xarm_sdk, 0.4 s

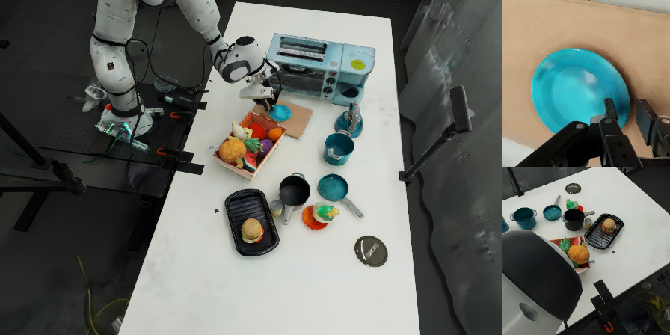R 558 162 43, 32 -3 -95, -94 11 -32, 24. Camera 623 -842 1112, -8 54 -84, 99 15 1
arm.set_servo_cartesian([558.5, 162.3, 42.7, -161.2, 0.2, -96.7])
arm.set_gripper_position(229)

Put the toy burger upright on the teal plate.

arm.set_servo_cartesian([553.8, 153.9, 69.7, -161.6, 0.1, -97.0])
arm.set_gripper_position(233)
